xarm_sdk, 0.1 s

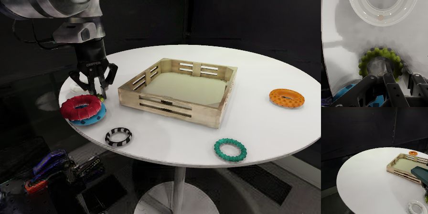R 373 201 15, 0 0 -100, 99 -17 0, 20. Camera 166 -313 288, 56 64 -52, 74 -67 -2
arm.set_servo_cartesian([373.0, 201.0, 15.2, -179.9, 0.0, 80.4])
arm.set_gripper_position(196)

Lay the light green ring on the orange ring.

arm.set_servo_cartesian([376.0, 202.5, 13.3, -179.8, 0.0, 80.2])
arm.set_gripper_position(0)
